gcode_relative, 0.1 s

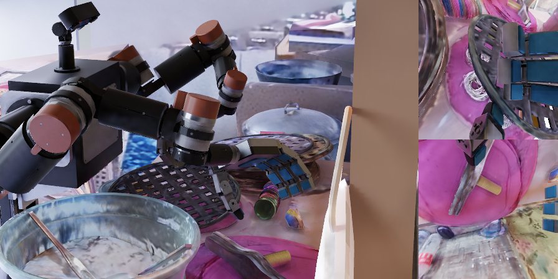R 594 -242 176, 38 -30 -87, -74 -66 -10, 129, tips -102 -38 148, -157 -192 133, -126 -207 132, -97 -225 130. L 261 164 92, 30 -19 -93, 13 -96 24, 0, tips -102 72 132, -85 93 119, -48 86 86, -23 101 75. Camera 894 -1679 825, -27 91 -32, 96 28 0

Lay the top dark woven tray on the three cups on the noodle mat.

T1 G91 G1 X0.0 Y0.0 Z0.0 A0.0 B0.0 C0.0 S131.2
T2 G91 G1 X-0.3 Y1.3 Z-5.7 A-1.4 B-0.4 C0.0 S0.0
